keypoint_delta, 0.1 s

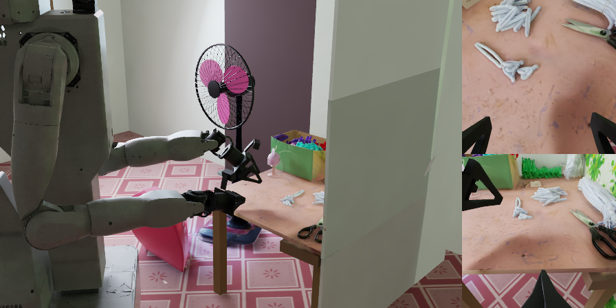R 39 753 1611, 71 26 65, 68 1 -74, 0. L 99 751 1819, 76 65 0, 0 0 -100, 89. Base. Camera 879, 0 34 94, 100 0 0

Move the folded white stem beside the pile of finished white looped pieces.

R500500500 L500500500500500500500500500 B510500500
